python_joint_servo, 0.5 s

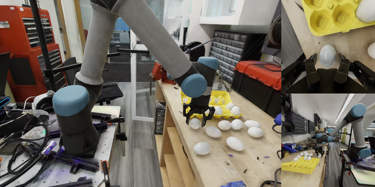R joints -183 -71 117 -136 -94 -79, 510 88 30, -2 -7 -100, 97 -25 0, 58. Camera 223 -465 455, 4 90 -44, 100 -4 2
arm.servo_j([-3.196, -1.231, 2.050, -2.371, -1.642, -1.371])
arm.gripper.move(0.058)

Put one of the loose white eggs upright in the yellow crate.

arm.servo_j([-2.935, -1.003, 1.766, -1.918, -2.195, -0.919])
